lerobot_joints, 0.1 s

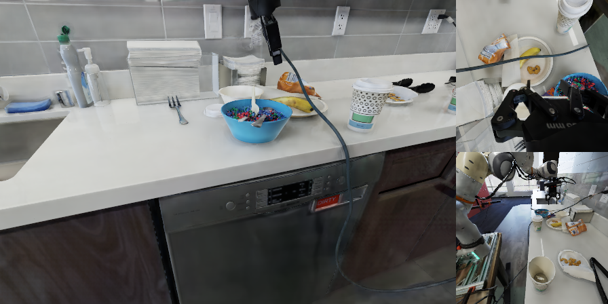R joints 10 42 23 -62 -32 89 -23, 672 206 171, -4 -36 -93, -82 54 -17, 72. Camera 197 662 248, 73 -46 -50, -54 -84 0
{"j1.pos": 10.3, "j2.pos": 42.2, "j3.pos": 22.6, "j4.pos": -62.1, "j5.pos": -32.2, "j6.pos": 89.1, "j7.pos": -23.1, "grip.pos": 81}

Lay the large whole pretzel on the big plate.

{"j1.pos": 10.2, "j2.pos": 43.2, "j3.pos": 22.8, "j4.pos": -60.6, "j5.pos": -30.7, "j6.pos": 88.1, "j7.pos": -23.1, "grip.pos": 81}
